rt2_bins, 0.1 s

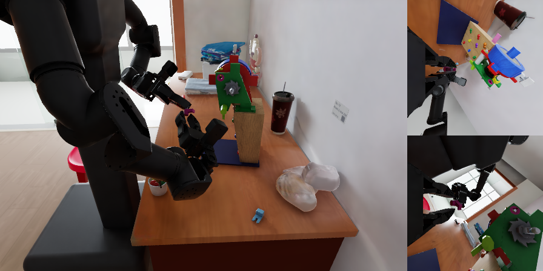R 271 -19 179, -23 94 25, 78 33 -53, 31. L 275 14 207, 72 -68 -14, -37 -55 74, 9. Camera 307 -780 552, 3 86 -51, 100 -4 -1

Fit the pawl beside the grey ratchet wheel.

0 128 128 128 128 128 129 186 128 128 128 128 128 128 248
